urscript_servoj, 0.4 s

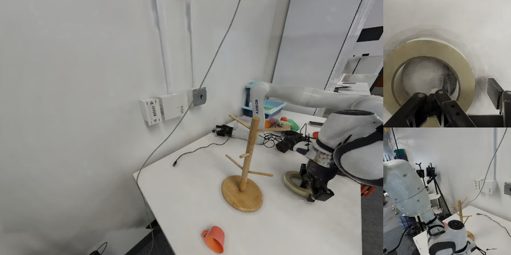R joints -13 37 -1 -131 7 167 -56, 486 -131 17, 0 1 -100, -59 81 1, 52. Camera 521 409 499, 70 -55 -45, -64 -77 -5
servoj([-0.2241, 0.6391, -0.0180, -2.2907, 0.1185, 2.9187, -0.9777])
rq_move(102)

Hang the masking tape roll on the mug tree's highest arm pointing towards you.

servoj([-0.2139, 0.6446, -0.0296, -2.2859, 0.1160, 2.9184, -0.9732])
rq_move(103)
